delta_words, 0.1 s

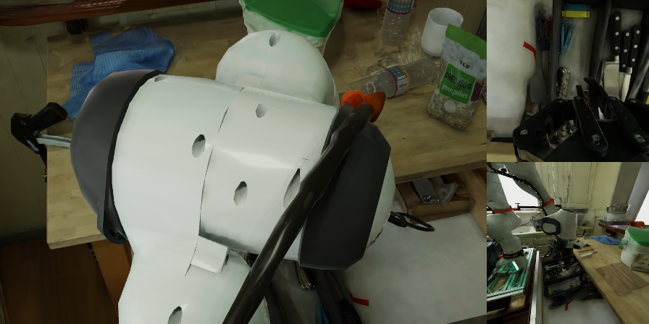R 99 862 572, 1 100 -1, -95 0 -32, 24. Camera 860, 0 74 67, 100 0 0

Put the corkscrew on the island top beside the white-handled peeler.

R left 9 up 59 near 24 cw 1 close 24
